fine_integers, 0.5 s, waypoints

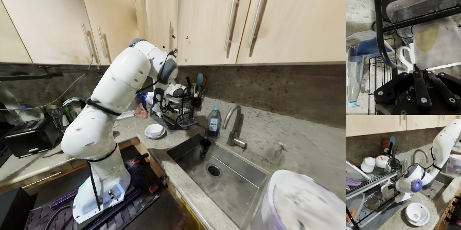R 660 248 165, 79 -23 -56, 34 93 11, 8. Camera -9 -413 561, 62 66 -42, 73 -68 1
66007,24774,16456,4457,21236,-809,840

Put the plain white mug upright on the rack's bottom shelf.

66580,24523,16530,4421,20716,-887,0
